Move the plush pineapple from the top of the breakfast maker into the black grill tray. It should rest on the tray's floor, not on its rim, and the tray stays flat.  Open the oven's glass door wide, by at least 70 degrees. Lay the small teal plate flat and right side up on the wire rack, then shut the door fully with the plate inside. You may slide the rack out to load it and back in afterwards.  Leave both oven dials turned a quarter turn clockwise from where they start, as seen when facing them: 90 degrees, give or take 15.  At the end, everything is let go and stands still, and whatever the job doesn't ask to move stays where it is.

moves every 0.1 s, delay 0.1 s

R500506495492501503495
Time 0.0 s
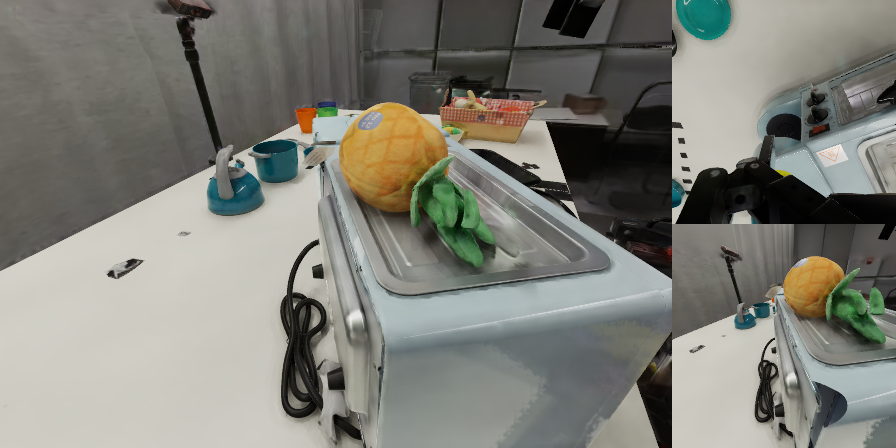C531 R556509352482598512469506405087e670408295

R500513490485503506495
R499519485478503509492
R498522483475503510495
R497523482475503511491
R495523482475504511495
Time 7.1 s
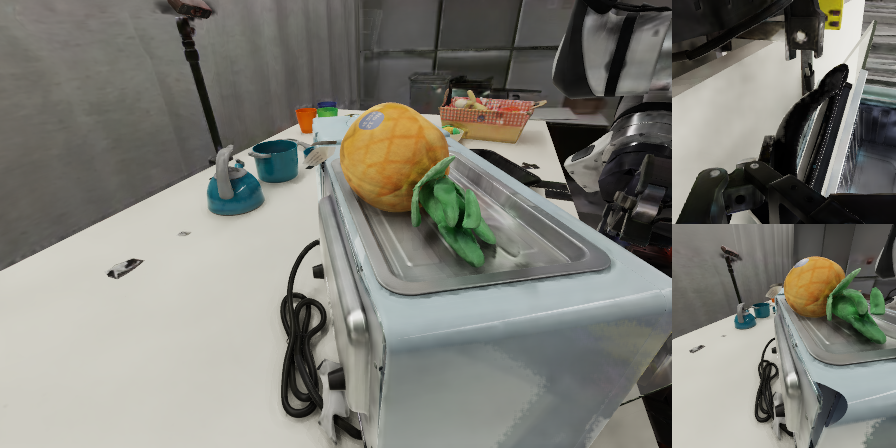C531 R570563322445544429479410462087e581427323

R503515498504502490500
R504514498503502491500
R506511500502502493500
R508508502501502495500e501499500
R510506503501502496500e501500504
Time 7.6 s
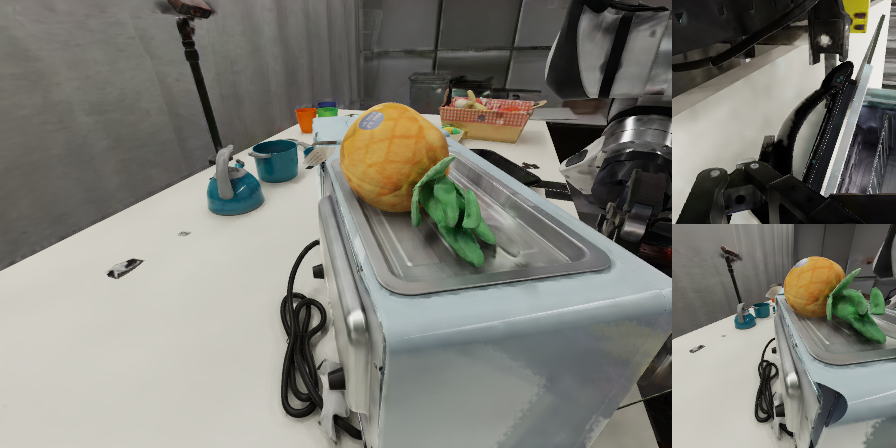C531 R571567322449551430472414458087e581427319

R512506504501502497500
R513505505500502497500
R512505503
R512504501
R511504499
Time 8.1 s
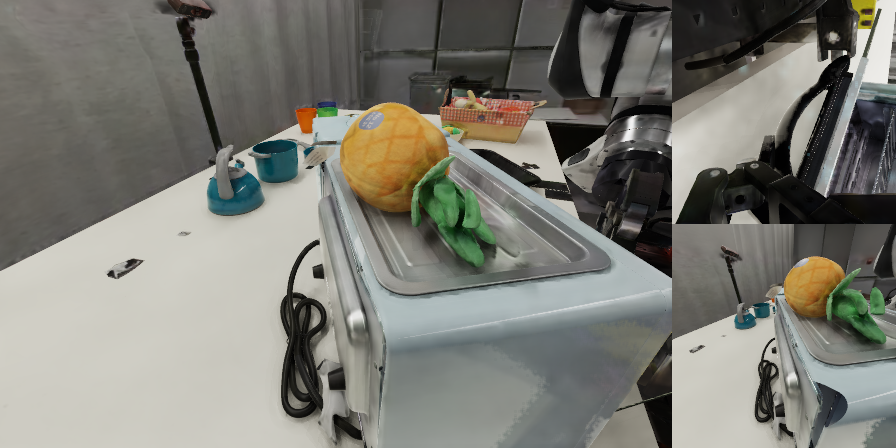C531 R572568324448552432470415457087e581427320

R510504497
R510504497
R510504497
R510504497
R508503498
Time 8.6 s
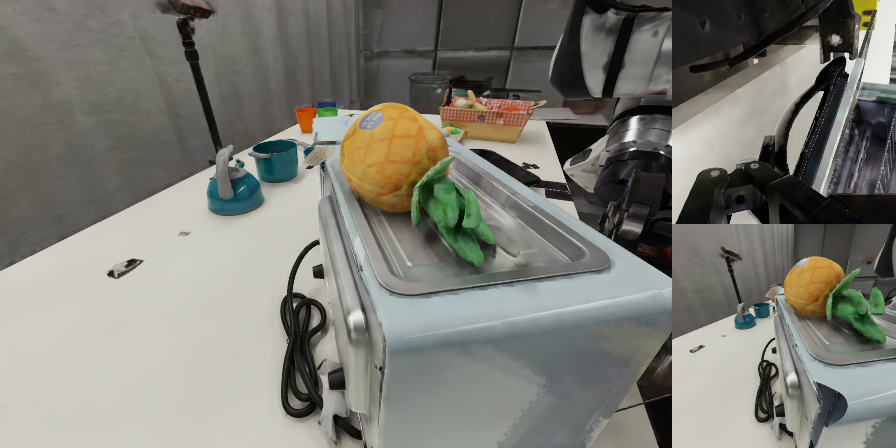C531 R573568324448553432469415458087e581427320

R505503499
R502502500
hold
hold
hold
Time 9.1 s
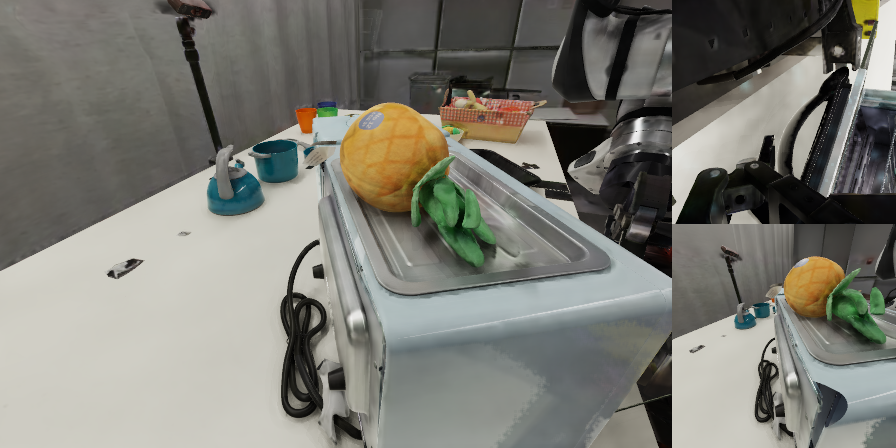C531 R574569324450553432468415458087e581427320

hold
R505490512502498500500
R511480523503497499500
R507466531506495498500
R497454532508494496500
R486451525508494496500
R478451515507495496500e590440482
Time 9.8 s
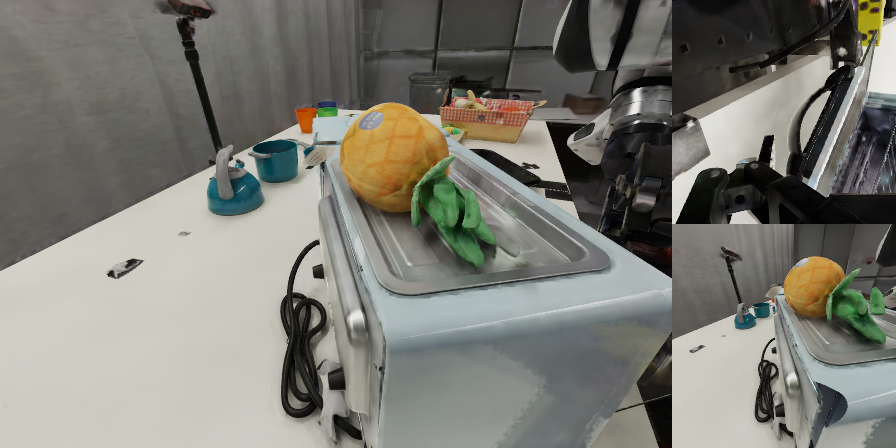C531 R580563334458560432468420449087e587422318

R475456507506497496500e585450483
R476460502504499496500
R472461497504501495500
R470462497505502493500
R463457499508503490500
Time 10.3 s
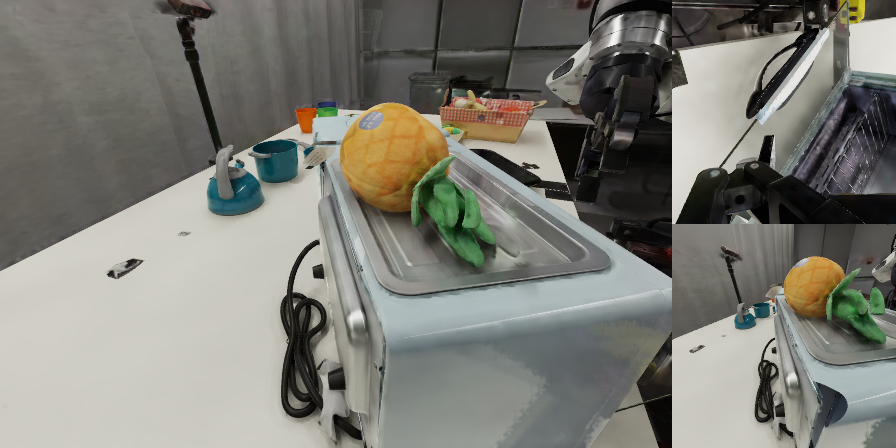C531 R572547339464569437467427439087e607408306

R454448502511505488500
R446442505514506487500
R443440504515507487500
R440441498517509486500
R438443491517511486500
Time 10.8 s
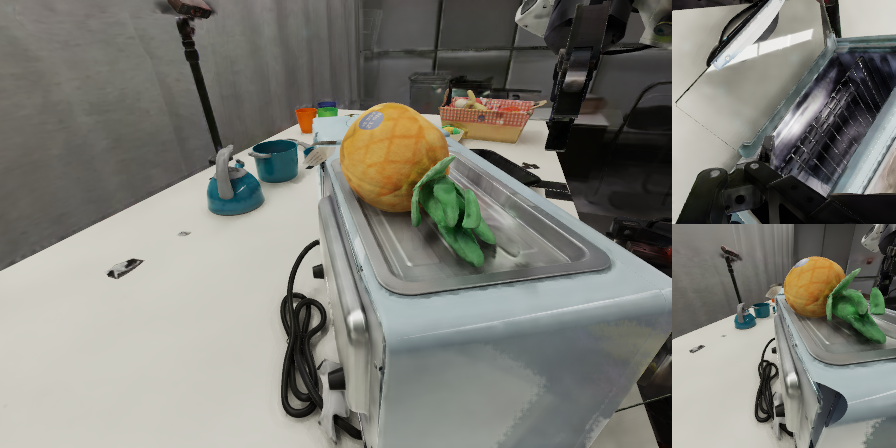C531 R556531341472581448455441433087e608414280

R443453484516512488500
R448461479515512489500
R455469477513512490500
R458476474512512491500
R458480471511512490500
